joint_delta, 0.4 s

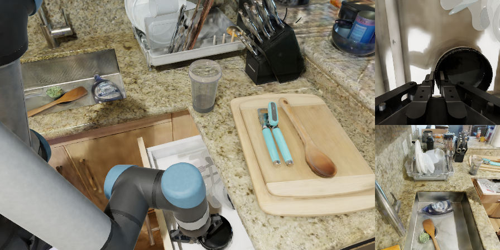R joints -247 -69 135 -163 -85 -121, 311 -349 89, 12 -8 -99, 80 -58 14, 8. Camera 78 -483 782, 56 41 -72, 59 -80 0

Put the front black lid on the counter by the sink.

R501488501516492500493
